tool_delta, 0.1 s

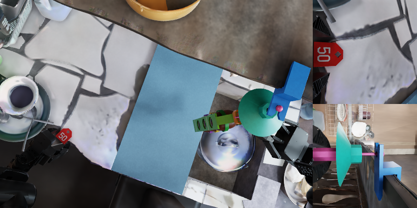R 314 645 64, -80 -25 55, 56 1 83, 22. L -232 1159 18, 39 82 41, 72 0 -69, 64. Camera 1380, 12 98 13, 99 -12 0

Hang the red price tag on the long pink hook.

R500500500500500500478 L501500509500500500501
